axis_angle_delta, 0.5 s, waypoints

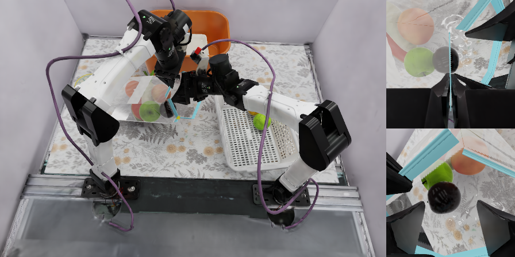R 294 67 182, 31 85 -44, 66 -52 -54, 74. L 298 95 243, 29 -13 -95, -30 -95 4, 1. Camera -180 20 853, 46 0 -89, 4 -100 2

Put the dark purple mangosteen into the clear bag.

right position: -0.5 -1.9 2.0; rotation: 0.22 -0.85 -0.47 1.1; gripper: 7.5
left position: 0.0 0.0 0.0; rotation: 0.15 -0.92 0.38 0.1; gripper: 0.0
